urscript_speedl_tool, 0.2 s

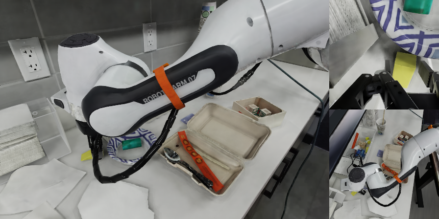R -203 411 405, -14 98 16, 37 20 -91, 47. Camera 431, 0 54 84, 100 -1 0

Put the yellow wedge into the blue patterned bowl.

speedl(in_tool([-0.003, -0.005, 0.002, 0.00, -0.02, -0.01]), a=5)
rq_move(130)
